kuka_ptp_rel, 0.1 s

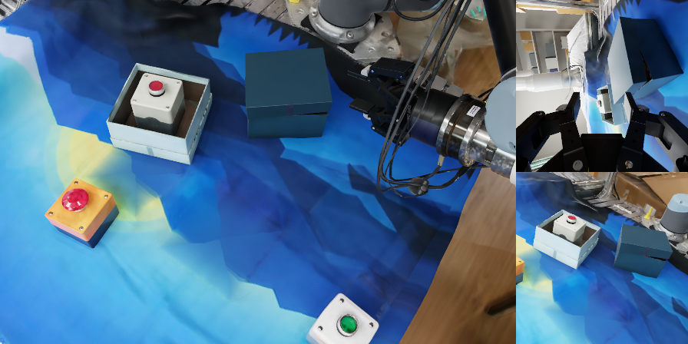R joints 45 -64 84 -42 -125 -103, 295 170 186, -12 -93 -34, 4 34 -94, 60. Camera 791 313 743, -43 -27 -86, -60 80 5

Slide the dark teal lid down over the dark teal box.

PTP_REL {A1 -1.86, A2 -5.41, A3 4.15, A4 -6.29, A5 0.75, A6 -5.18}
GRIP(19.9)
